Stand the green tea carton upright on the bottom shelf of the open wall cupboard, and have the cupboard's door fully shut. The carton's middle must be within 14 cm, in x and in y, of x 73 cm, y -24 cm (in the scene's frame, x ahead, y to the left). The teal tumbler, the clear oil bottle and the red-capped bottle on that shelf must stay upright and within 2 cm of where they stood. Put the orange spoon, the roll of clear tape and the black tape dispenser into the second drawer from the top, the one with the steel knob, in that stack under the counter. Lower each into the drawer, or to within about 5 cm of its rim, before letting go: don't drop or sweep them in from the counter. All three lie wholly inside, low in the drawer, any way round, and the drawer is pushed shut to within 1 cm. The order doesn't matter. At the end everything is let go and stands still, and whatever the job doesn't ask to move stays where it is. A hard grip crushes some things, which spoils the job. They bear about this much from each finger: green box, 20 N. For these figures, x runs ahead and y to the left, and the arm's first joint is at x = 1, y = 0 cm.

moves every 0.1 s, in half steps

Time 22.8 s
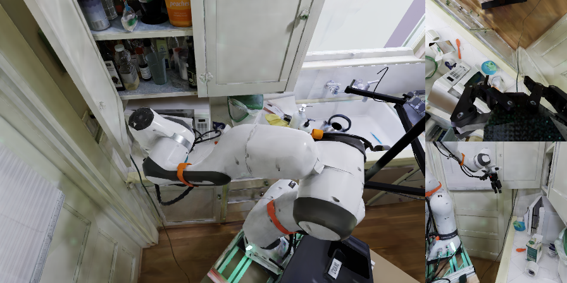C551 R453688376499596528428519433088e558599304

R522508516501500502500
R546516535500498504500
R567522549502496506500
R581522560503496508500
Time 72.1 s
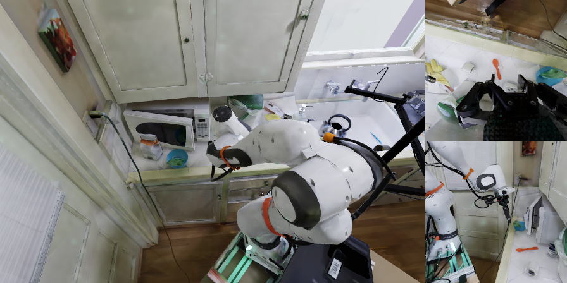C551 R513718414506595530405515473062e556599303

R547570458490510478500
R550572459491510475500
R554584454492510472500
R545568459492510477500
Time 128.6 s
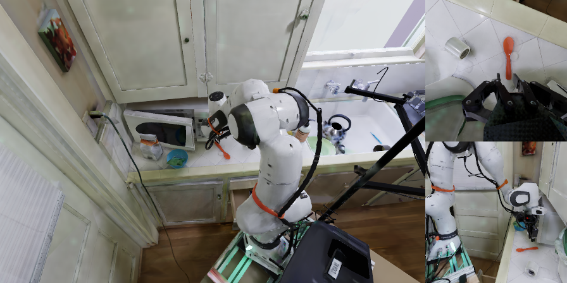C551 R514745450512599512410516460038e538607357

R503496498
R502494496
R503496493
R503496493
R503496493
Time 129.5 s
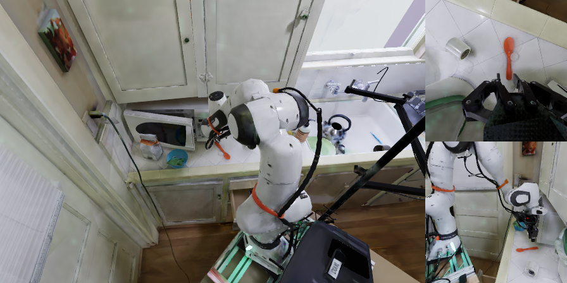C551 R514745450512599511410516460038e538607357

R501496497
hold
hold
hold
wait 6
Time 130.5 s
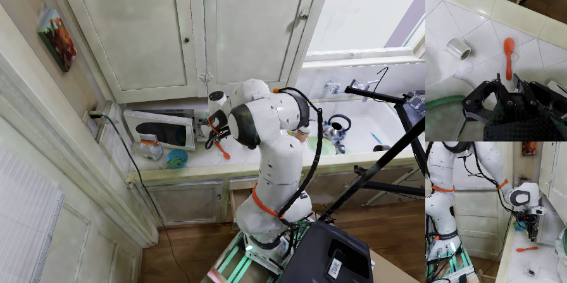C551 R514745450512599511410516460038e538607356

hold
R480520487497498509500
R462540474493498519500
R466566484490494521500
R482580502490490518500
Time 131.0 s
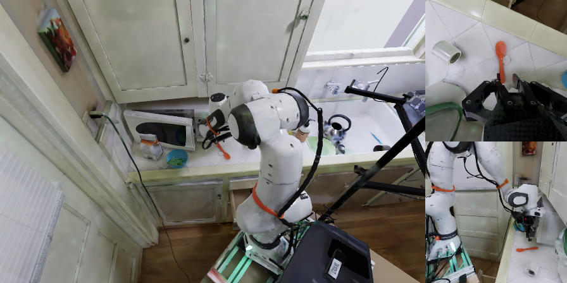C551 R510748445505600506410507458038e538608357

R497572518493492512500
R504570528494492509500
R502562537497494507500
R497556540497494507500
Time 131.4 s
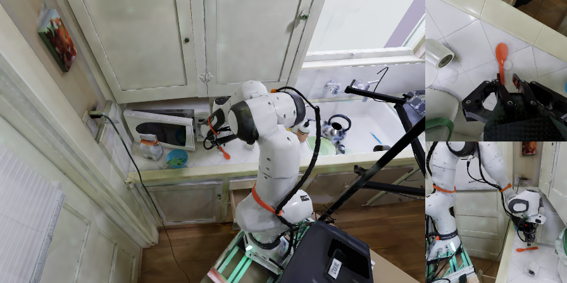C551 R512756445502600501411502454038e538611363

R496552538499496506500
R494548535
R493542530
R491540527
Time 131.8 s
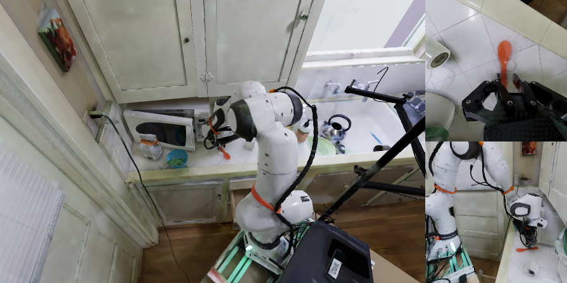C551 R512761446501600500412501453038e538614367

R491536527
R493536526
R493536526
R495530525
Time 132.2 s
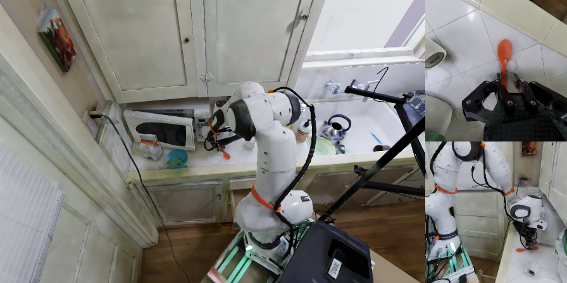C551 R512764446501600499412500453038e538615369

R495524525
R495520525
R495516525
R496516524
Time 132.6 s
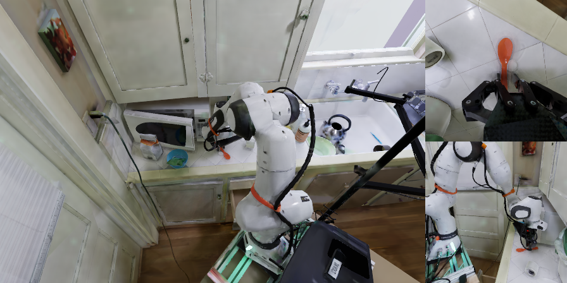C551 R511765447500600500412500453038e538616370

R497516521
R500514514
R500508507
R499504503
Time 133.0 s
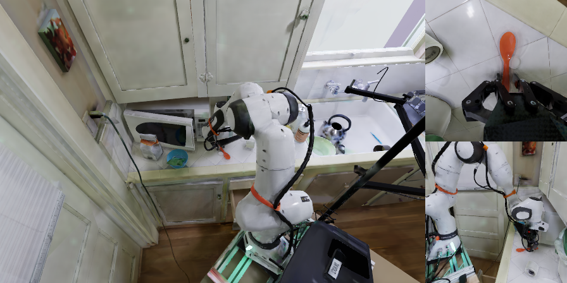C551 R511766449499600501412500453038e538618372

R500504500
R501504497
R501504497
R501504497
R501504497
R501504497
R501504497
R501504497
R501504497
R501504497500498500462
R501504497500498500462
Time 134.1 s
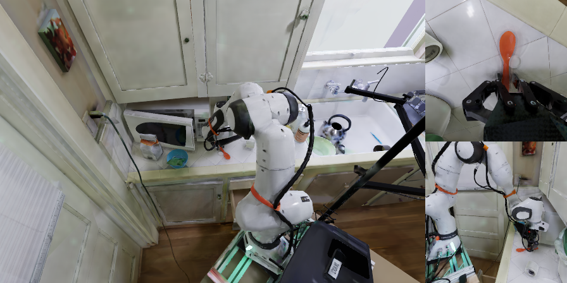C551 R511766450499600501412500453035e538618372

R503504498500500500465
R507502496499500498475
R508498495499500498481
R508496495499500498481
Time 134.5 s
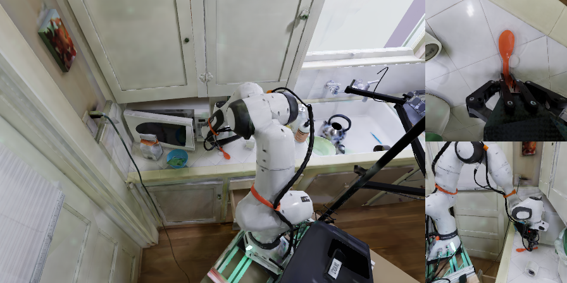C551 R510766450499600502412500452019e538618372

R508496495499500498481
R508496495
R508496495
R508496495
R508496495
R508498495
R508498495
R508498495
R508498495
R508498495
R506498494
R506498494
R506498494
R506498494
R506498494
R506498494
R506498494
R506498494
R502468496502508496490
R499440498506514494490
R500414488511522491490
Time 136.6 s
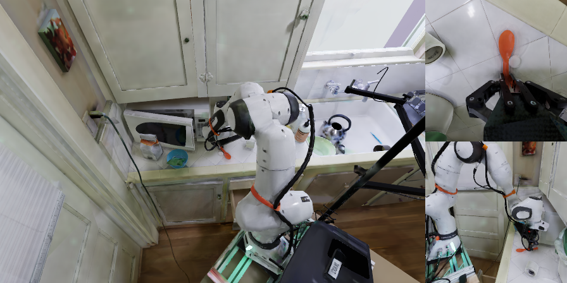C551 R512764450501600503411502455019e538617370

R497392476516524488490
R505408445511520484490
R516432418504514481490
R530458402498512478490
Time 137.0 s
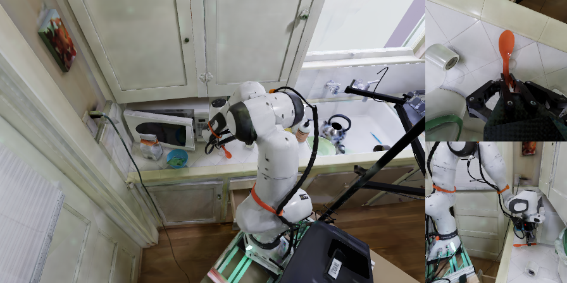C551 R514756444510599506408511462019e537610362

R524470426497508485490
R525470427499508484490
R526466426498508482490
R531462416499508479490
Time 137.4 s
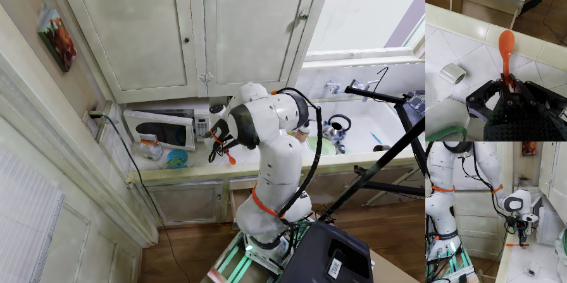C551 R519755435518598504409518464019e537607356

R519462433501506483490
R518460429501506483490
R521460422501508480490
R527460412502508477490
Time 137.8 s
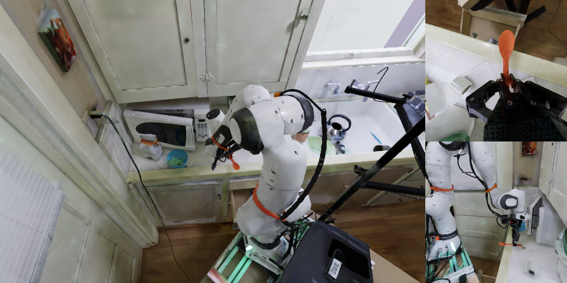C551 R524754424527596501410526465019e538604351

R518462432503506482490
R517462430503506482490
R519462426501508480490
R523462414502508477490
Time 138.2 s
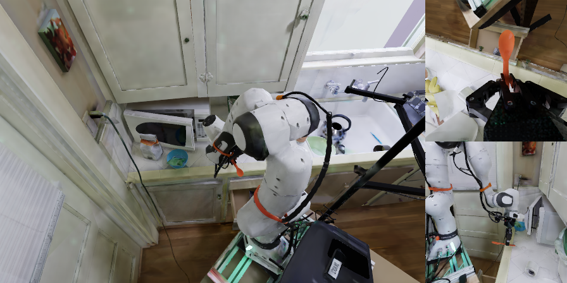C551 R529752412539592499413536467019e539602344

R513466432503506482490
R513476428504502481490
R516484425504500476490
R520494416503498472490
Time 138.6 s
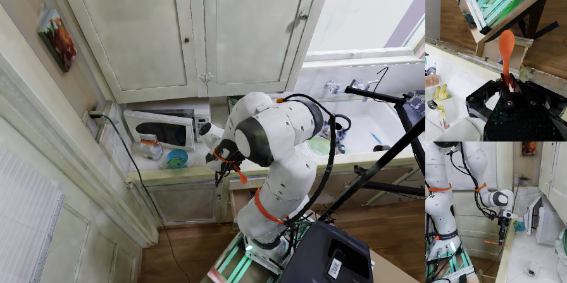C551 R533751403548588498417544467019e540601340

R511492436503498479490
R506512446504492481490
R505530456504488481490
R508552452505482478490
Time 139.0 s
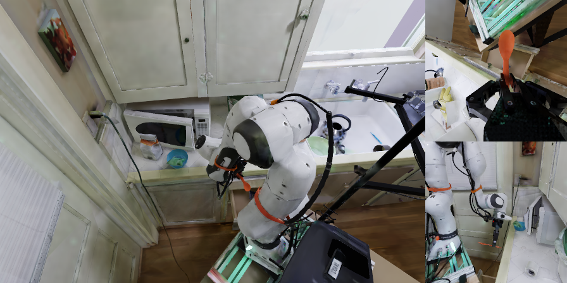C551 R537754393557582500423553464019e538601340

R501544464503488482490
R494560473502484485490
R489570486501482487490
R487584491501476487490
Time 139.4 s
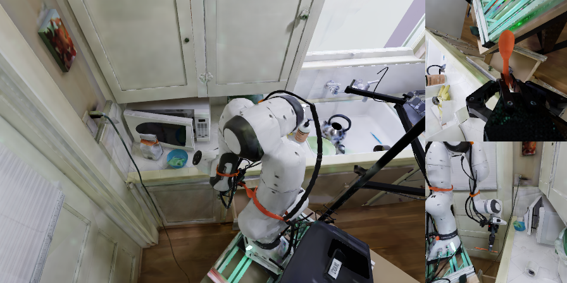C551 R540763387566575506434561456019e532605348

R480572499500482493490
R478582502501482494490
R478588507501480494490
R479598509501478494490
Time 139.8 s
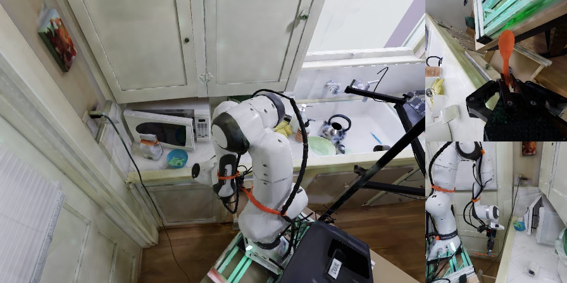C551 R541774385568572513443564448019e524612358

R481582507501484497490
R487588509499484498490
R490592514499482498490
R494600516499478498490
